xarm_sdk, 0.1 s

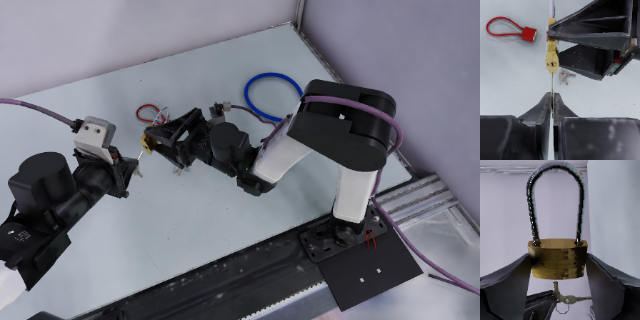R 317 26 158, 82 58 -3, -2 -2 -100, 57. L 263 85 177, 71 -62 -33, -65 -76 2, 1. Camera -111 -10 700, 48 -18 -86, -37 -93 -1
right.set_servo_cartesian([316.9, 25.6, 158.1, -91.7, -0.1, -54.8])
right.set_gripper_position(564)
left.set_servo_cartesian([263.3, 84.5, 177.5, 175.9, -70.6, -37.0])
left.set_gripper_position(14)

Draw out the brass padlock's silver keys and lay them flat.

right.set_gripper_position(158)
left.set_servo_cartesian([255.9, 90.5, 175.2, 176.6, -69.5, -37.6])
left.set_gripper_position(0)
